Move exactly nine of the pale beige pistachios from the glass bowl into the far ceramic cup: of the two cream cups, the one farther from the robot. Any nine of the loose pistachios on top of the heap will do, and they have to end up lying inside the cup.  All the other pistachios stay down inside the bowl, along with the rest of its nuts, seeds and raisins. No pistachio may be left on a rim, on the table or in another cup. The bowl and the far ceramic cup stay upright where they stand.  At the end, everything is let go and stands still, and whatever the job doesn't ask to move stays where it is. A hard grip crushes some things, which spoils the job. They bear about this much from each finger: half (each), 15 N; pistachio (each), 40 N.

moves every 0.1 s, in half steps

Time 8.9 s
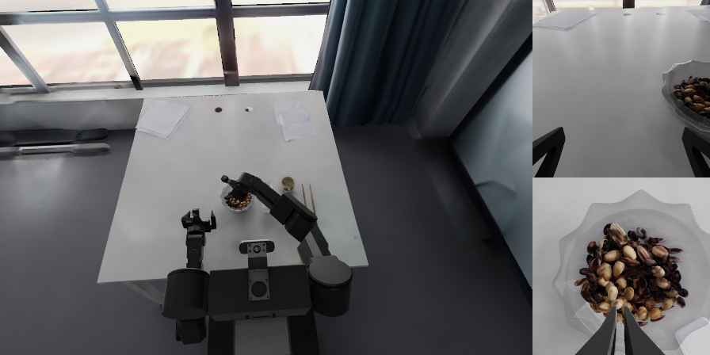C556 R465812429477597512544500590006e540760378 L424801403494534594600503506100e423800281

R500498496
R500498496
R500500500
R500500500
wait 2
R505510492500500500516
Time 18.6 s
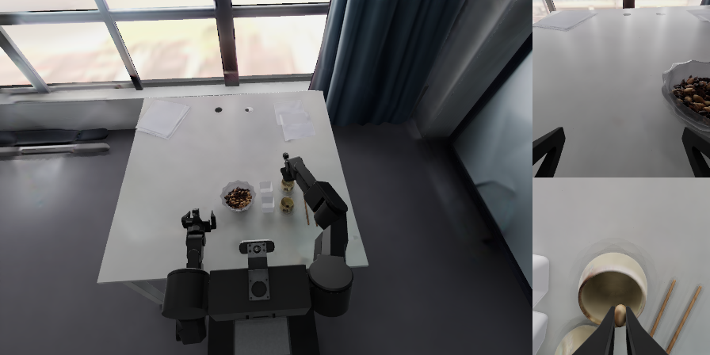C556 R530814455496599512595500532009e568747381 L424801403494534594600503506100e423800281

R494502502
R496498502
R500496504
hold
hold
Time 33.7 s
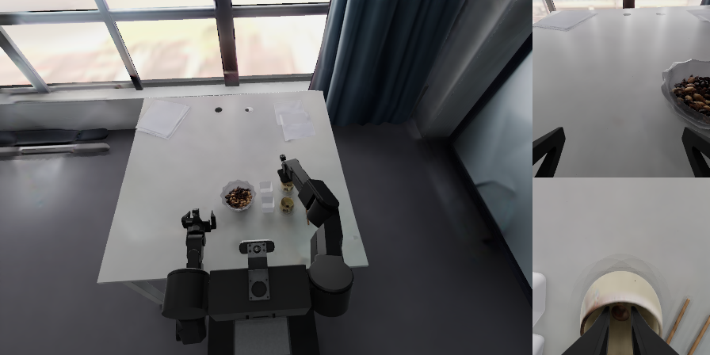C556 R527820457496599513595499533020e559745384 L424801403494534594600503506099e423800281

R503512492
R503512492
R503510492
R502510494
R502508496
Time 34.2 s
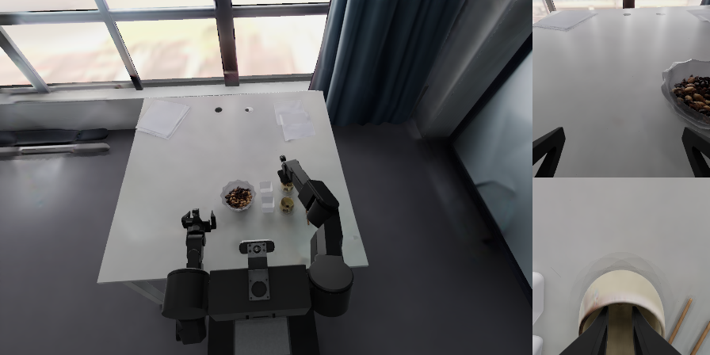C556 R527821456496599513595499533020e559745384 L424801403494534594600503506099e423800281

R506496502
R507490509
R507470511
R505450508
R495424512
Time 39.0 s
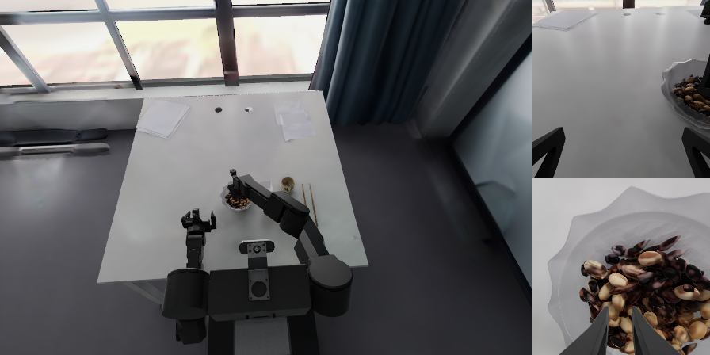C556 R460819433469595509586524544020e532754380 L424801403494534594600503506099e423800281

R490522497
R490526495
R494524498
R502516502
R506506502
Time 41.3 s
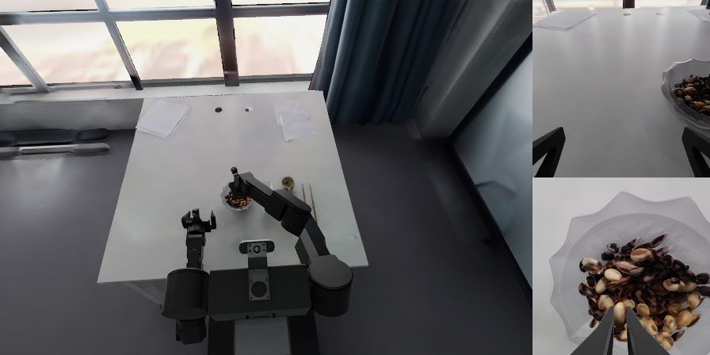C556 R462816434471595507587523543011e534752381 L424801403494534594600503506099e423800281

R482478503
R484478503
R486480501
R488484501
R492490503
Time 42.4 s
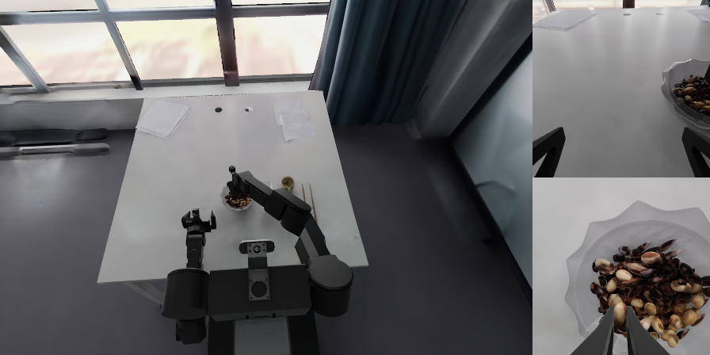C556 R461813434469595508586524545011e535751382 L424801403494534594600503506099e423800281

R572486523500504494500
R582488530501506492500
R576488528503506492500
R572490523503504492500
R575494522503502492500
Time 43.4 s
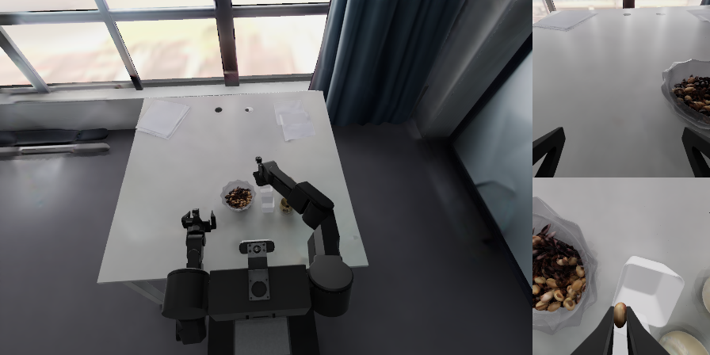C556 R495808445483598510592512537011e556747384 L424801403494534594600503506099e423800281

R583500522501504486500
R583498522503504486500
R581498522503504488500
R585502520501506488500
R587504522499506488500
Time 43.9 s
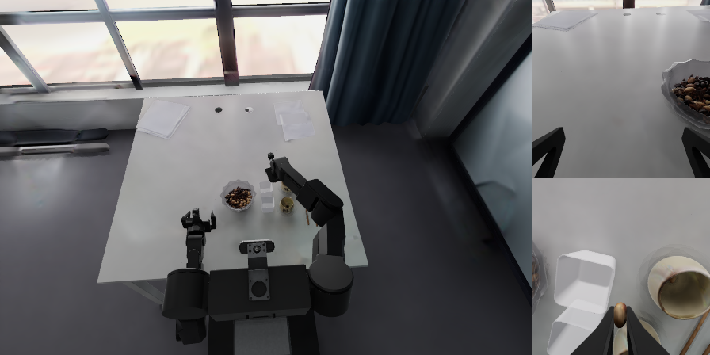C556 R511807450490599512593505536010e563744384 L424801403494534594600503506099e423800281

R581504522499504488500e528474504
R563506515501506490500e520476503
R557510512501504492500
R549516510
R549518510498504494500
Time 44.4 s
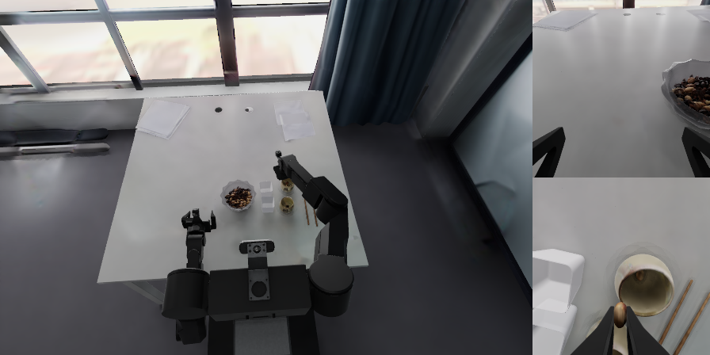C556 R521807453494599512594502535010e567740384 L424801403494534594600503506099e423800281

R546514507498506494500
R534518506498504496500
R526522506
R522524504
R514524499
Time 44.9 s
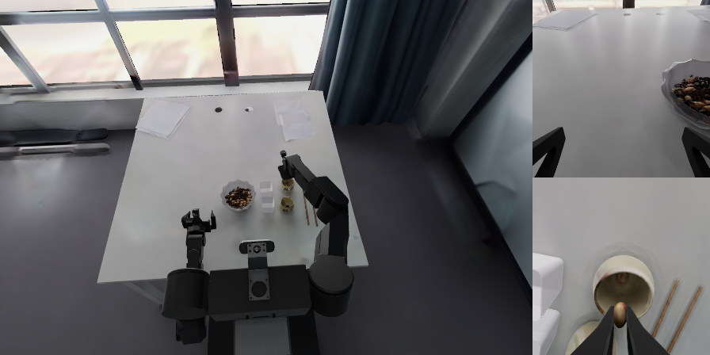C556 R527810455495599512594500533010e567740384 L424801403494534594600503506099e423800281

R506526496
R506528496
R508528495
R509522493
R509518491
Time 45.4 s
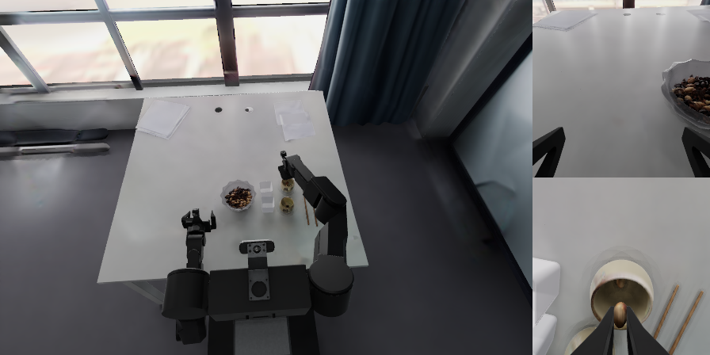C556 R527811456495599513594500533010e565740385 L424801403494534594600503506099e423800281

R507518490
R507516490
R507516490
R505514492
R505512492
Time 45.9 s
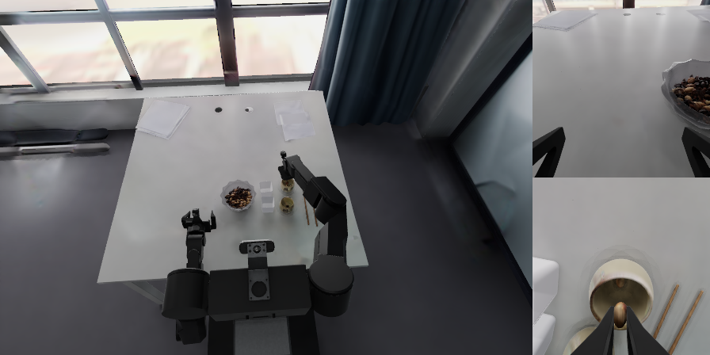C556 R527812456496599512594500533010e565740385 L424801403494534594600503506099e423800281

R504512494
R504508496
R502504498
hold
hold
R500512500
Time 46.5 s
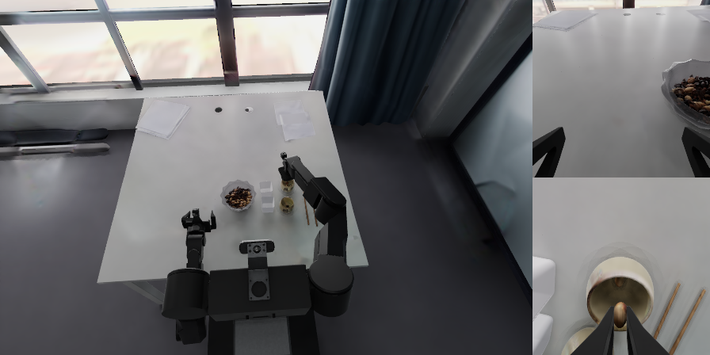C556 R528813455496599512594500533010e565741384 L424801403494534594600503506099e423800281

R498524502
R498534500
R496536500
R498530502
R502524502
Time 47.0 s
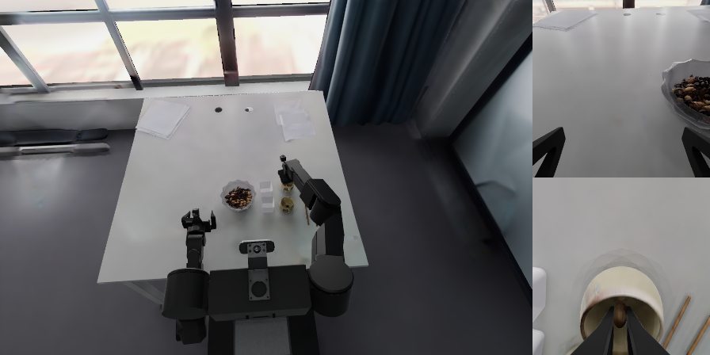C556 R527820456496599512594500533010e560743385 L424801403494534594600503506099e423800281

R502512502500502498506
R502506500500502498506
hold
hold
hold
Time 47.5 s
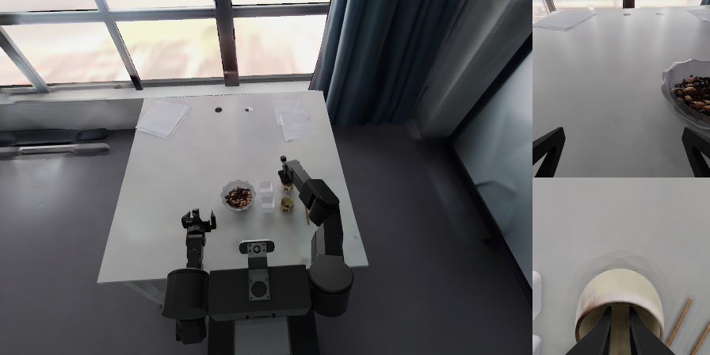C556 R527822456496599512595500533015e559743385 L424801403494534594600503506099e423800281

hold
R500494506
R503488510
R505466510
R505444510
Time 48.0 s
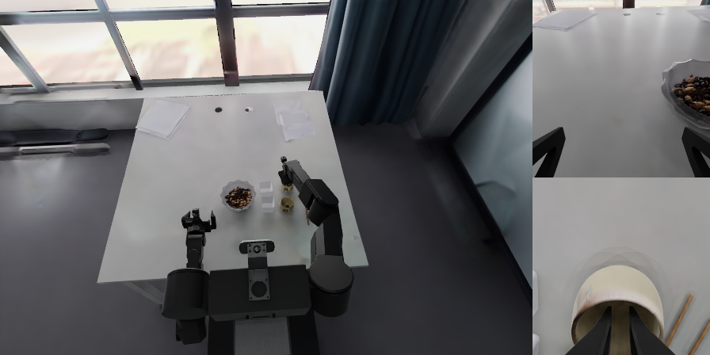C556 R528821455498600509595499531015e559743385 L424801403494534594600503506099e423800281

R495420512506494502500
R491406513508490503500
R464424501510482505500
R439450489510476505500
R426472477508470505500
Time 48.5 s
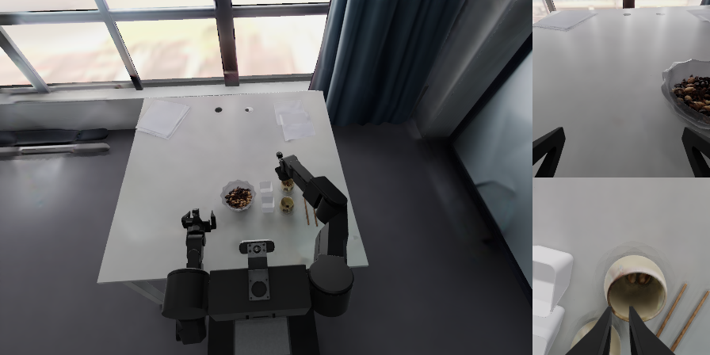C556 R522809453495599512591500542015e566740385 L424801403494534594600503506099e423800281

R428486473506468502500
R428494469506464502500
R424498464506462502500
R423502460506460502505
R423502462506460502505
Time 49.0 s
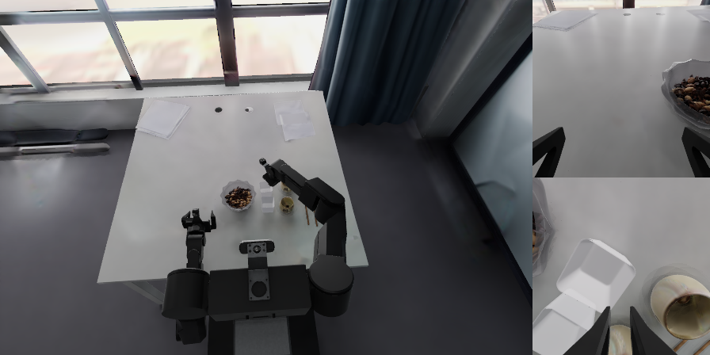C556 R505809446489598514574499567018e563741385 L424801403494534594600503506099e423800281

R427500463506460502500
R427500463506458502500
R429500463506458502500
R428500465506460502500
R426496467506462502500
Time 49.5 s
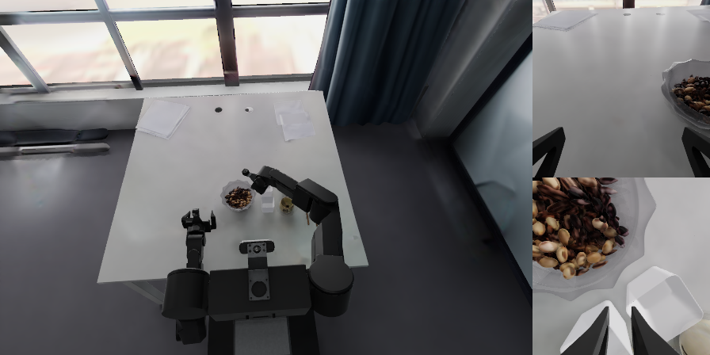C556 R488811437482598513546497589019e557741386 L424801403494534594600503506099e423800281

R428494469506462502500
R430494471506464502500
R436494475508466503500
R441492482508470501500e458500501
R447490488506476498500e458498501
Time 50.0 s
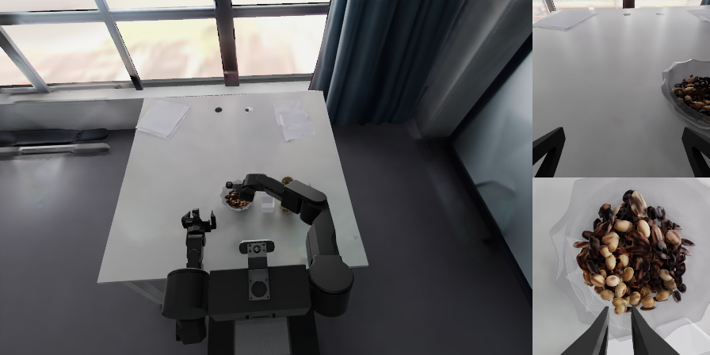C556 R471813427477597510515494599019e547742386 L424801403494534594600503506099e423800281

R458490493502488504500
R470500500504492502500
R480510503504492500500
R480514501502492500500
R482510497502494498500
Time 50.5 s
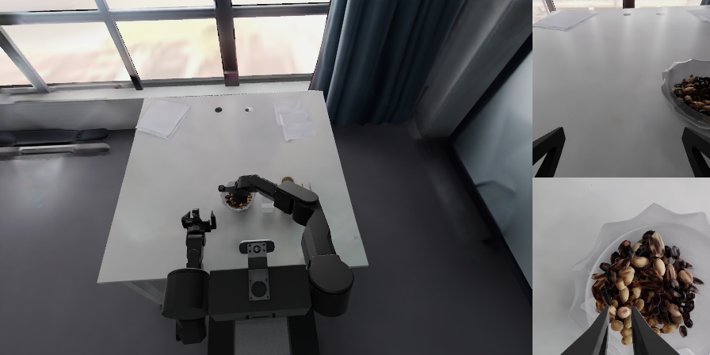C556 R463815425474596509506493600019e539742386 L424801403494534594600503506099e423800281

R494512502
R500516506502498498500
R500518504
R498518502
R496516500500498500500
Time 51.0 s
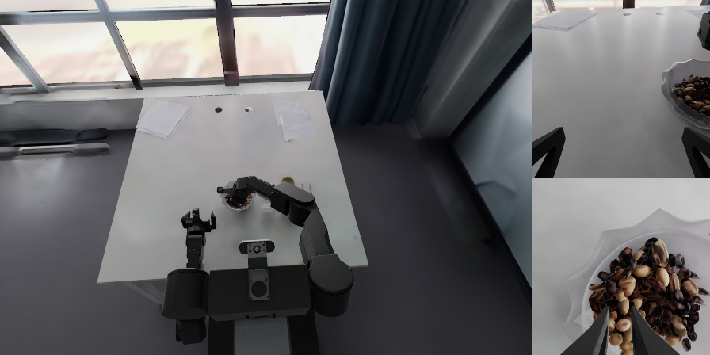C556 R461818426474596509505492600019e536742386 L424801403494534594600503506099e423800281

R498516502
R500514502
R500506502
hold
hold
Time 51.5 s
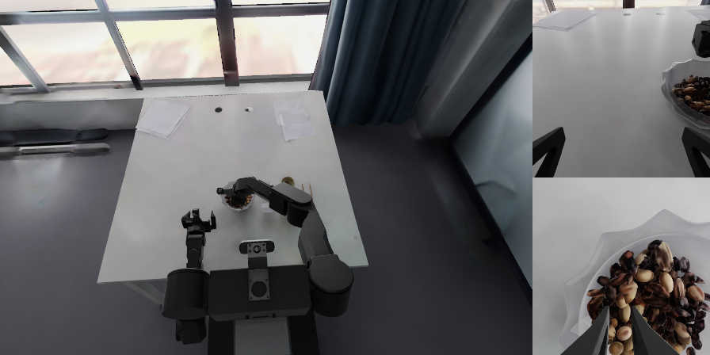C556 R461820426474596509505492600019e533743385 L424801403494534594600503506099e423800281

hold
R500510502
R496520506
R496526504
R498524502
R502514502
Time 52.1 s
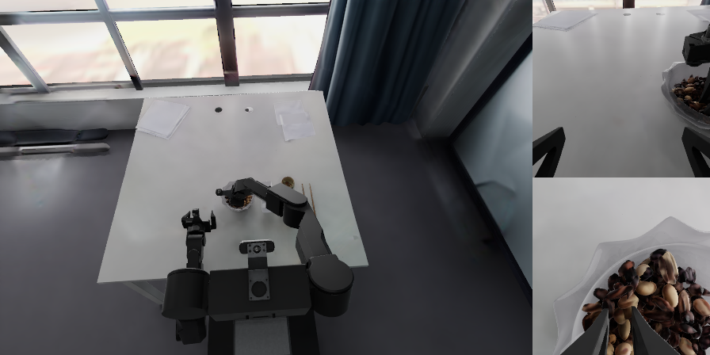C556 R459824426473596509504491600019e529743384 L424801403494534594600503506099e423800281

R508508503
R508506501500500498495
R508506501500500498495
R508506501500500498493
R506506500500500500494
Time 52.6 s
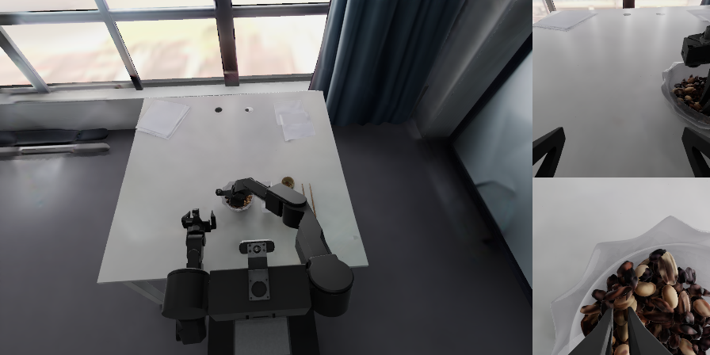C556 R459824427474596510504491600011e529743384 L424801403494534594600503506099e423800281

R506506500
R506504498
R506504498
R504504498
R504504498
R504504498
R506492502
R508480507
R513448511
R511416515
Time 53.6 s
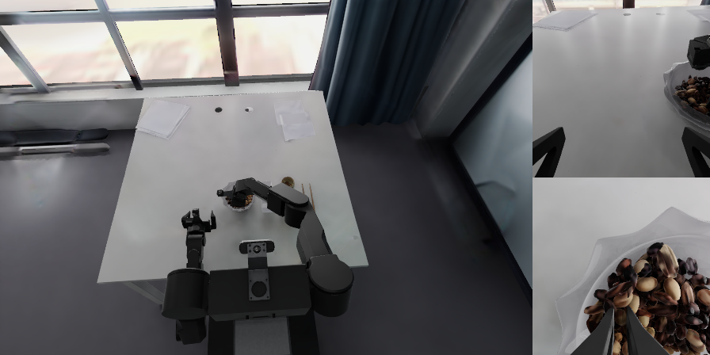C556 R463823425477597507504494600010e531743385 L424801403494534594600503506099e423800281

R499424520504500506500
R480440521505498508500
R475462508504498506500
R476468504504498506500
R476468504504498506500
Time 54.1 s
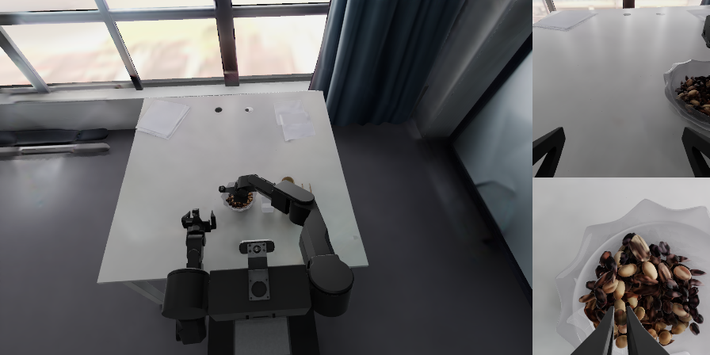C556 R464818427477597508505493600010e536741386 L424801403494534594600503506099e423800281

R477470506502498506500
R483474509
R487480507
R494492504
R500498502
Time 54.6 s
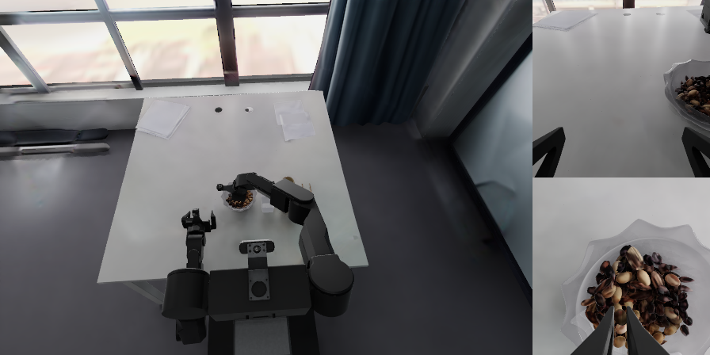C556 R462814428474596509504492600010e536740386 L424801403494534594600503506099e423800281

hold
R519492509500506500500
R541486517500514498500
R564484525498522498500
R576486530496526500500
R572490527496528500500
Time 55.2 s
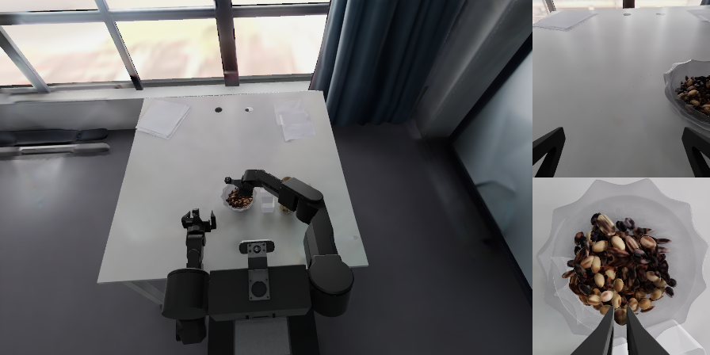C556 R473811433478597511522494597010e545740387 L424801403494534594600503506099e423800281

R567494521496530498500
R563500515494532498500
R563504513494534500500
R565512511494534500500
R566518507492534499500
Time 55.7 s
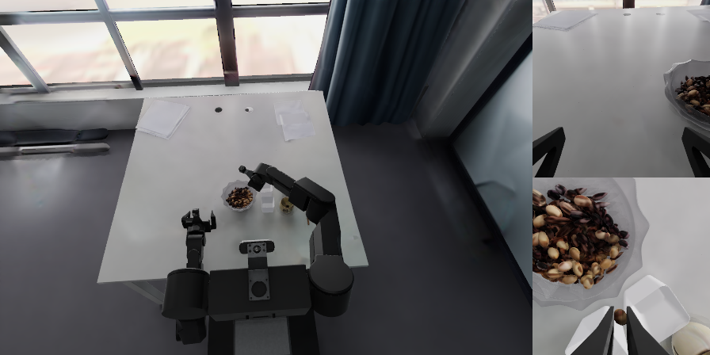C556 R488807441483597516551495586010e556741386 L424801403494534594600503506099e423800281

R564516509492534497500
R562514509492534497500
R562512509492534499500e531520486
R566514509492534499500
R569516513492534497500
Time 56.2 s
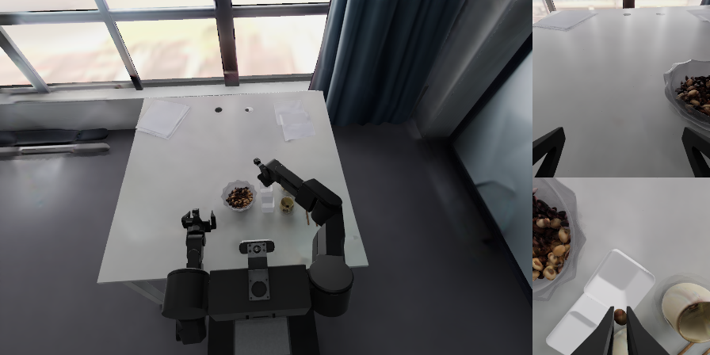C556 R502806446489598515576498565010e562743384 L424801403494534594600503506099e423800281

R571516513492534495500
R573514515492536497500
R581516518492536497500
R585516520492532495500
R579516518492526497500
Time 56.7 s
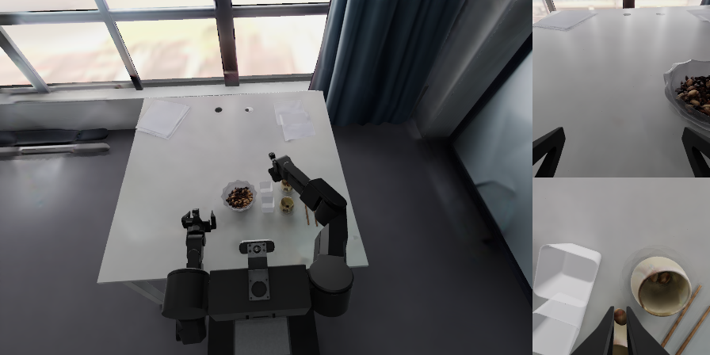C556 R516806451494599513590500543010e566742384 L424801403494534594600503506099e423800281

R555512512496518498500
R549516512498514498500
R545518513498510498500e506486502
R547520511496512498500e504484504
R549512514499508490500
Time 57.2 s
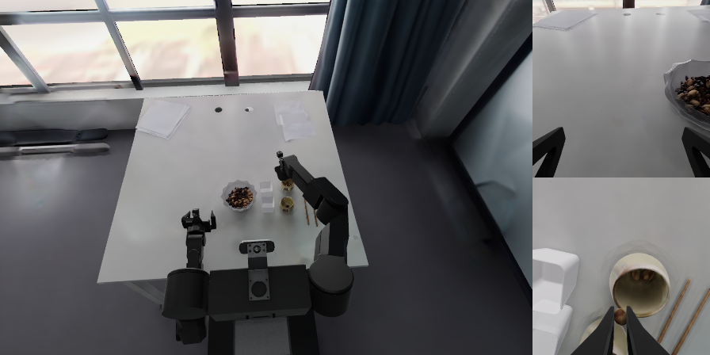C556 R523808453494599512594501534010e567741384 L424801403494534594600503506099e423800281

R535516509498504494500
R526522504
R520524501
R514524501
R510526499
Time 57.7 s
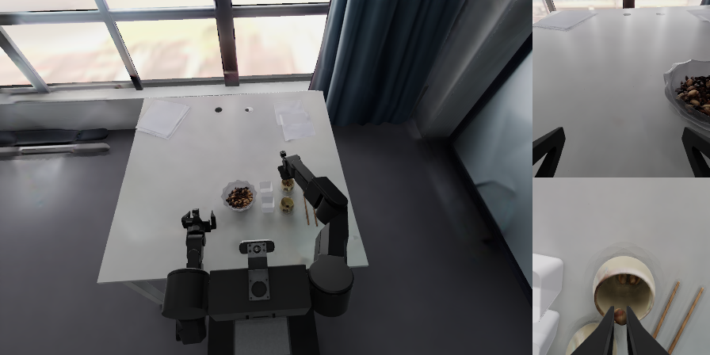C556 R526811455495599512594500533010e566740384 L424801403494534594600503506099e423800281

R508528497
R510524495
R511520493
R509518493
R509516493
R509516493
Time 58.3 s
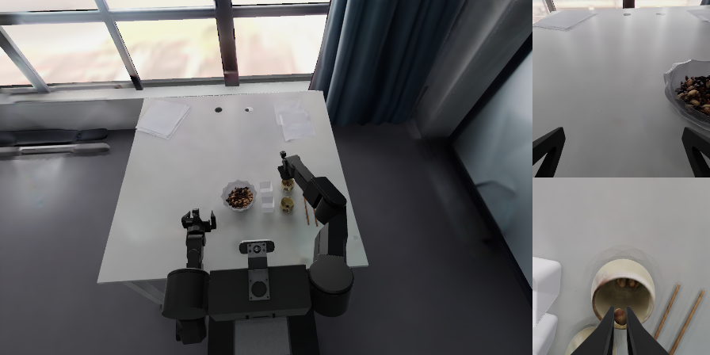C556 R527812456495599513594500533010e565741384 L424801403494534594600503506099e423800281

R509516493
R506514494
R504512494
R502510494
R500508496
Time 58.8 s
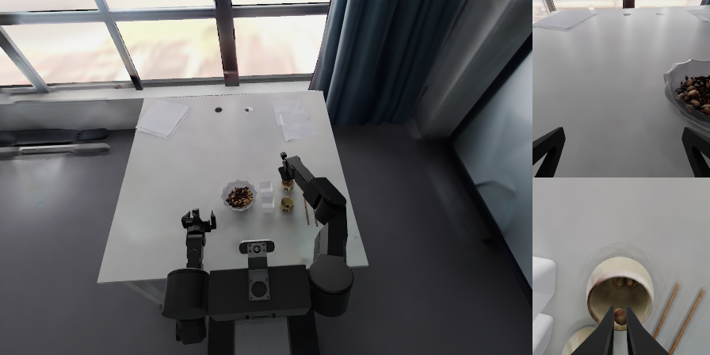C556 R528813455496599512594500533010e565741384 L424801403494534594600503506099e423800281

R500504498
hold
hold
R498512500
R498524502
R500534502
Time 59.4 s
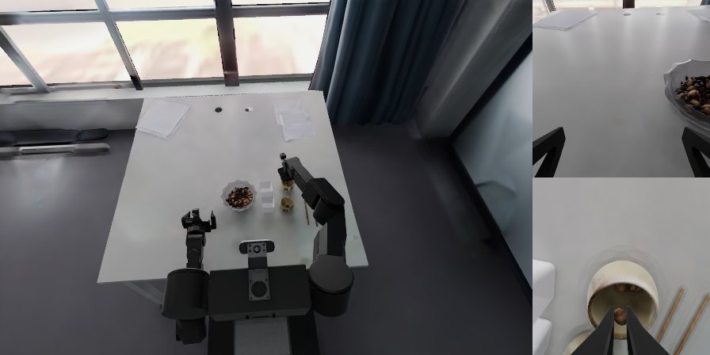C556 R526816456496599512594500534010e563742384 L424801403494534594600503506099e423800281

R504536502
R508530503
R510524501
R508514501500502498506
R506506500500502500506
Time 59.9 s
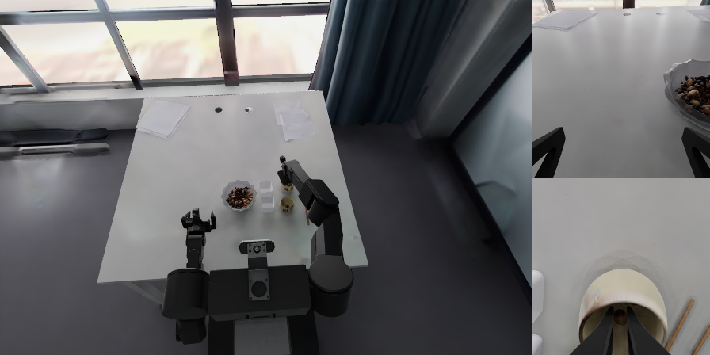C556 R527822456496599512594500533013e559743385 L424801403494534594600503506099e423800281

hold
hold
hold
hold
R504492506
R507488513
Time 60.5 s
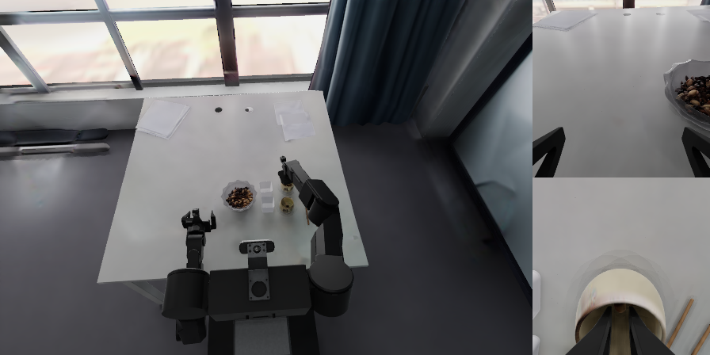C556 R528822456496599511594500534015e559743385 L424801403494534594600503506099e423800281

R505466512
R499446510
R491420513506496502500
R491406515508496503500
R465424509512496507500
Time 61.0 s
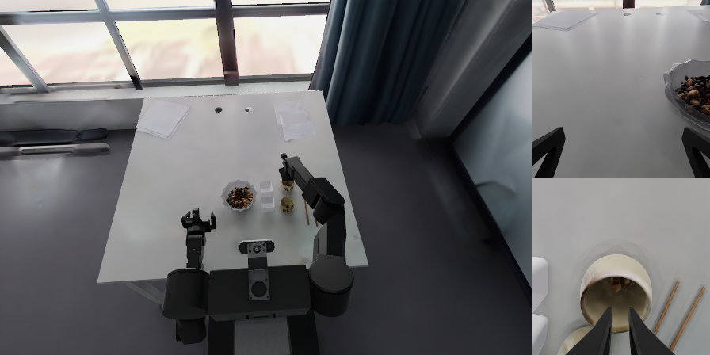C556 R528814455498599510595498532015e563741385 L424801403494534594600503506099e423800281

R438446501511494509500
R421470490509490509504
R415482488509490509504
R411492481509490509505
R415500478509490509500
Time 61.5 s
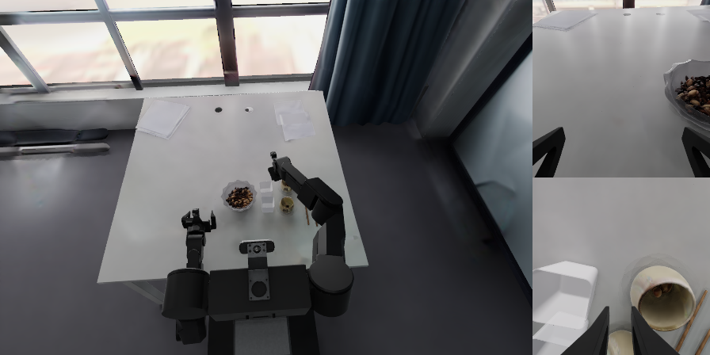C556 R512809453492598518594501535019e562742385 L424801403494534594600503506099e423800281

R420500476509490509505
R419498478509490509500
R417496480509488511500
R415496478509488511500
R421496478511492509505
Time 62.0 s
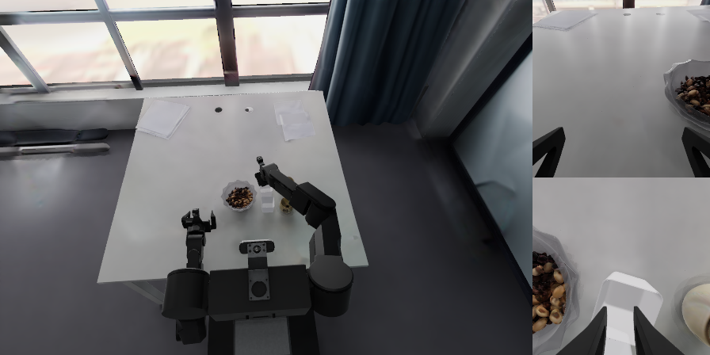C556 R495811449485596525591503541024e556747384 L424801403494534594600503506099e423800281

R421498478509492509505
R418498476509490511504
R419498478509490509500e465528489
R422498474507490509500e463528489
R418500474505492512500
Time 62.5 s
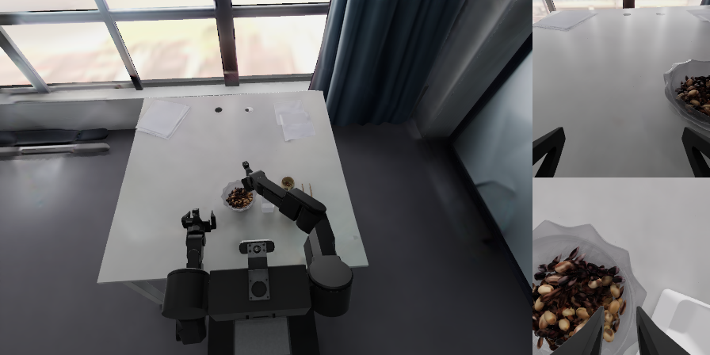C556 R477813444477592531588506548028e547753382 L424801403494534594600503506099e423800281

R425498480507494509500
R435500485508496507500
R461504489
R476516496
R481520507502500500500
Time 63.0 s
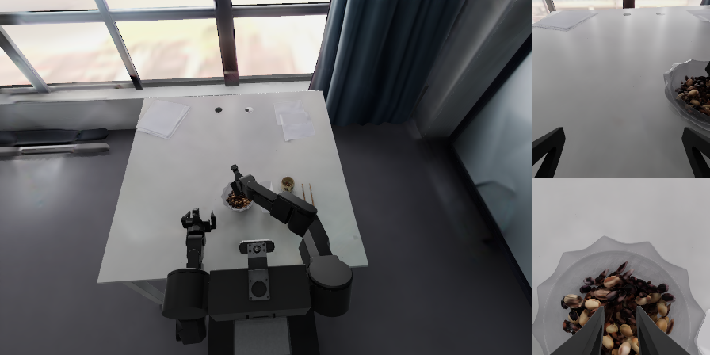C556 R464813441471589535586508551028e539755381 L424801403494534594600503506099e423800281

R480520505
R484514501502498500500
R492514503
R500518506
R498518506
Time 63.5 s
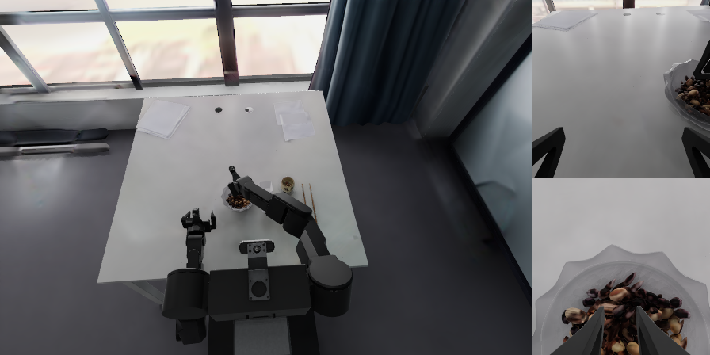C556 R461817442470589535585508552028e534755380 L424801403494534594600503506099e423800281

R494516504
R494514504
R498514504
R500510504
R500506502
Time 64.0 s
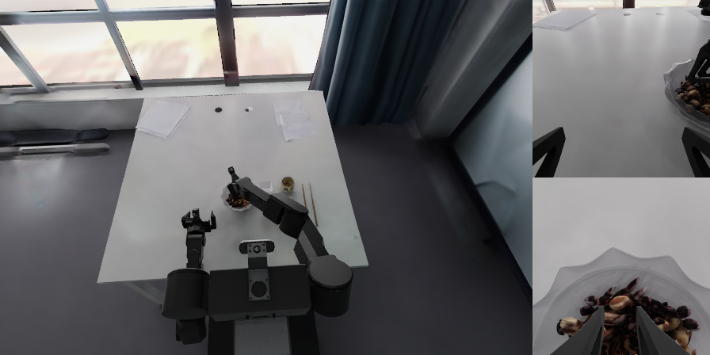C556 R459820443471589535585508552028e531754380 L424801403494534594600503506099e423800281

hold
hold
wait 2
R494506502
R492514505
R494518506
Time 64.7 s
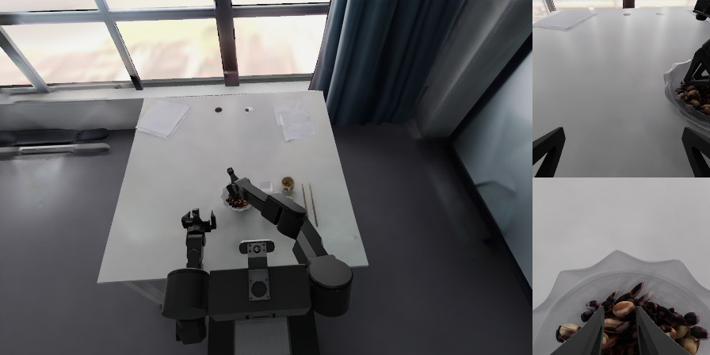C556 R458822443470589535585508553028e528754379 L424801403494534594600503506099e423800281

R497518510
R503510510
R508502507
R510500507500502500495
R510500507500502500495
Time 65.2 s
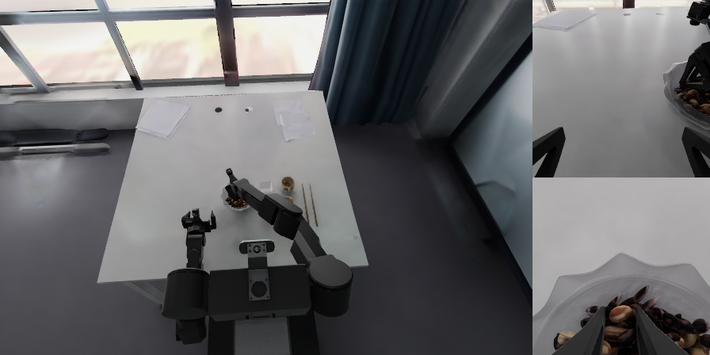C556 R457824444470588536585507553025e525754379 L424801403494534594600503506099e423800281

R510500505500502500492
R510500505500502500492
R506498504500502500492
R506498504500500500493
R506498504500500500495
